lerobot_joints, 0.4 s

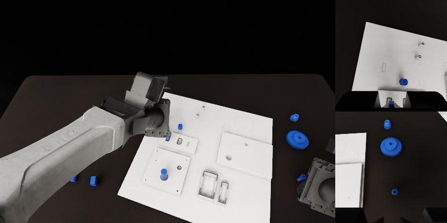R joints -22 79 42 -13 0 1, 302 -370 54, 60 -24 -77, -38 -92 -1, 28. L joints -28 128 102 -25 4 -20, 474 -29 50, 52 -35 -77, -24 -93 27, 7. Camera 175 -36 559, 59 0 -80, 0 -100 -1
{"right_j1.pos": -21.7, "right_j2.pos": 79.4, "right_j3.pos": 41.9, "right_j4.pos": -12.5, "right_j5.pos": 0.0, "right_j6.pos": 0.7, "right_grip.pos": 38, "left_j1.pos": -27.9, "left_j2.pos": 128.0, "left_j3.pos": 101.8, "left_j4.pos": -24.7, "left_j5.pos": 4.0, "left_j6.pos": -20.1, "left_grip.pos": 9}

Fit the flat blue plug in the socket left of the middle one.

{"right_j1.pos": -22.5, "right_j2.pos": 79.5, "right_j3.pos": 42.8, "right_j4.pos": -8.6, "right_j5.pos": -0.1, "right_j6.pos": -0.2, "right_grip.pos": 38, "left_j1.pos": -27.9, "left_j2.pos": 128.0, "left_j3.pos": 101.8, "left_j4.pos": -24.7, "left_j5.pos": 4.0, "left_j6.pos": -20.1, "left_grip.pos": 0}
